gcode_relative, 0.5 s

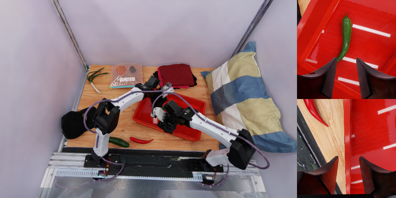R 188 -70 118, 14 45 -88, 95 -30 0, 45. L 358 -35 111, 17 -64 -75, -96 -26 0, 42. Camera -166 32 995, 53 1 -85, 3 -100 1

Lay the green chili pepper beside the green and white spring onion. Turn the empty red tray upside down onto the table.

T1 G91 G1 X3.1 Y5.4 Z-18.2 A0.0 B0.0 C0.0 S44.5
T2 G91 G1 X4.6 Y-11.4 Z-37.1 A-0.2 B-0.4 C-0.5 S42.2
